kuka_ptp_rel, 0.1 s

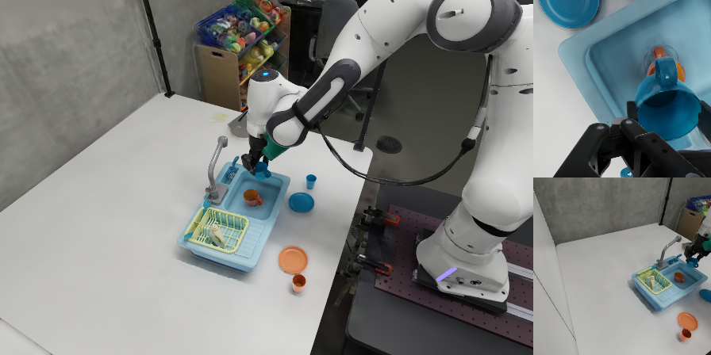R joints -34 29 25 -119 -22 147 30, 595 -80 204, 7 -1 -100, 37 93 2, 57. Camera 295 543 907, 27 -62 -74, -92 -40 0

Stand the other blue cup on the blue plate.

PTP_REL {A1 -3.38, A2 -2.14, A3 0.61, A4 -5.22, A5 -0.06, A6 5.05, A7 -5.02}
GRIP(16.7)
